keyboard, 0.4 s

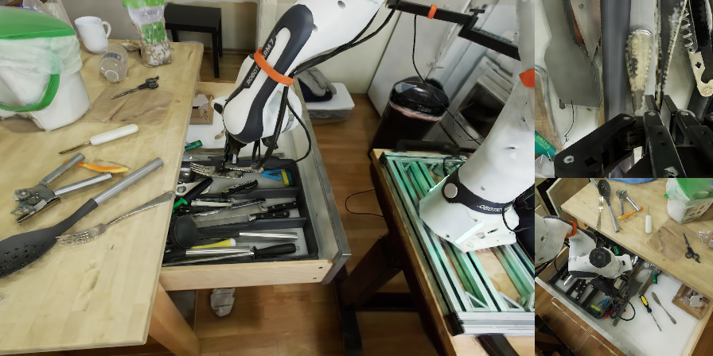R -83 580 542, -28 96 -4, 14 0 -99, 7. Camera 457, 6 75 66, 100 -7 0

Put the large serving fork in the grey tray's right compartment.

> a4 f10 s1 x7
